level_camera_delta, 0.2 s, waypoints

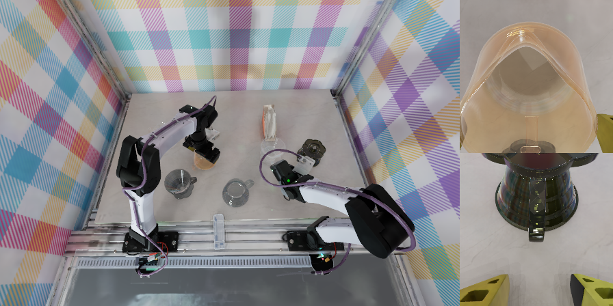R 282 816 373, 46 62 63, 82 -3 -57, 44. L -125 776 440, -1 100 -1, 83 0 -55, 92. Camera 854, -1 87 50, 100 1 0

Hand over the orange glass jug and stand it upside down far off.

R500441494507505498501 L505503509502500499501
